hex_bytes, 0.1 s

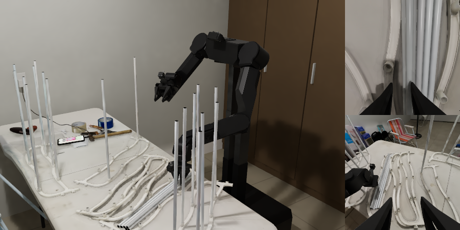R -68 566 1782, -38 47 -80, -89 5 45, 42. L 31 880 1488, -9 98 -19, -84 3 54, 27. Camera 921, 0 34 94, 100 0 0

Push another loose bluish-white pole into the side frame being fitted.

7F67F67E88077F38019457FD80080780D8087F9B76
